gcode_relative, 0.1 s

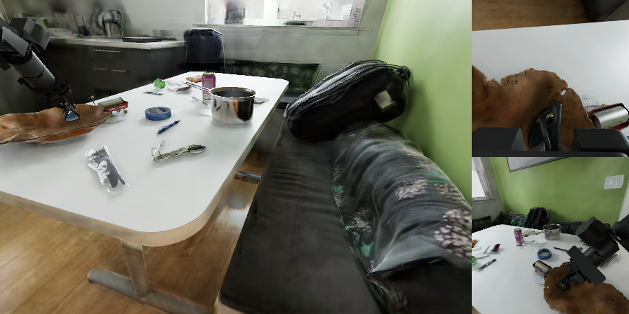R 386 317 74, 38 60 -71, 89 -3 45, 14. Camera 190 -508 299, 68 55 -48, 65 -76 4

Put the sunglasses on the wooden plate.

G91 G1 X0.0 Y0.0 Z0.0 A0.0 B0.0 C0.0 S10.0
